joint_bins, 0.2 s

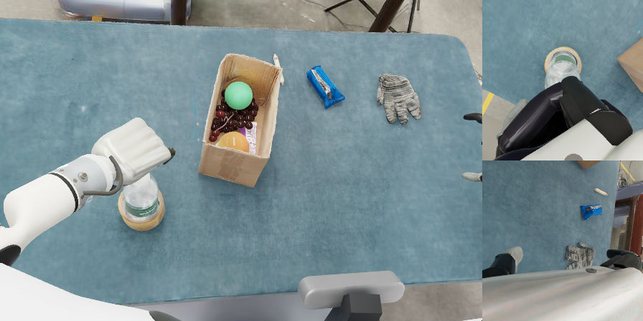R joints 7 -69 3 -84 -90 89 -4, 358 -376 219, 51 41 -76, 78 15 61, 105, tips -7 72 139, -18 162 146, -16 82 75, -38 83 72, -49 78 67. L joints -39 -37 0 -119 100 45 18, 305 247 216, 1 0 -100, 52 -85 0, 81, tips 9 74 134, 32 144 148, 25 75 72, 42 70 77, 58 68 66. Camera 9 204 880, 43 -17 -89, -7 -99 15

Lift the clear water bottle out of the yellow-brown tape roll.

128 128 128 128 128 128 128 255 128 128 128 128 128 128 128 128 128 128 128 128 128 128 128 129 124 128 130 127 128 131 187 128 128 128 128 128 128 128 128 128 128 128 128 128 128 128
